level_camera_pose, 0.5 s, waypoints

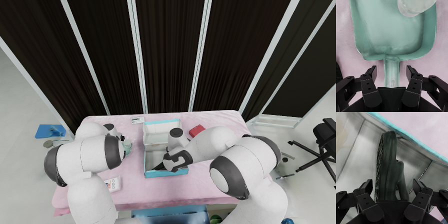R 43 1014 476, -1 100 1, 59 1 -80, 75. L -348 1051 513, -5 100 -6, 99 4 -16, 56. Camera 1090, 0 75 67, 100 0 0
R511754369499600501559501420075 L413763378495600494599504484056

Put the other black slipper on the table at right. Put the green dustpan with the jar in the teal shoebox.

R510754370499600501559501420075 L413763379495600494599504485055
